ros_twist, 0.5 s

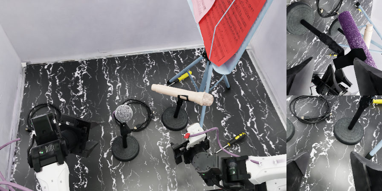R 199 -52 150, 93 29 -24, 33 -93 14, 66. L 232 241 217, 63 -38 -68, 63 -26 73, 65. Camera -176 141 991, 56 -8 -82, -14 -99 1

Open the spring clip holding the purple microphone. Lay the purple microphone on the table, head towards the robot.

right_twist: {linear: {x: -0.009, y: 0.229, z: 0.023}, angular: {x: 0.13, y: -0.22, z: 0.20}}
right_gripper: {position: 0.066}
left_twist: {linear: {x: 0.037, y: -0.034, z: 0.103}, angular: {x: -0.78, y: 0.60, z: -0.06}}
left_gripper: {position: 0.066}
